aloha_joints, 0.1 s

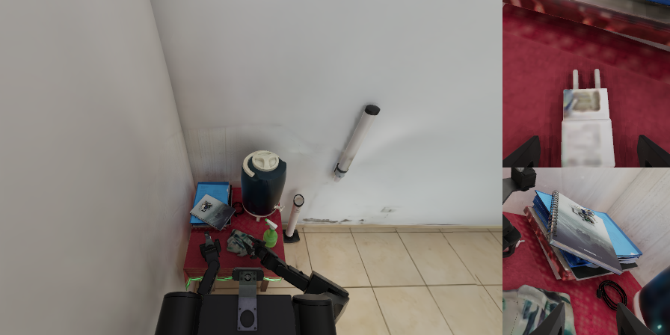R joints -19 31 59 -109 3 -6 15, 384 4 162, 68 72 -14, 65 -50 57, 35. L joints 1 -7 -18 97 3 38 -52, 419 222 24, 67 24 -70, 35 -94 1, 65. Camera -96 12 1228, 69 -2 -72, 0 -100 3
[0.021, -0.122, -0.310, 1.692, 0.050, 0.669, -0.901, 0.65, -0.339, 0.548, 1.033, -1.895, 0.048, -0.097, 0.262, 0.35]

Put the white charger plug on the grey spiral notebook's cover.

[0.038, -0.121, -0.299, 1.648, 0.073, 0.659, -0.861, 0.65, -0.339, 0.548, 1.033, -1.895, 0.048, -0.097, 0.262, 0.36]
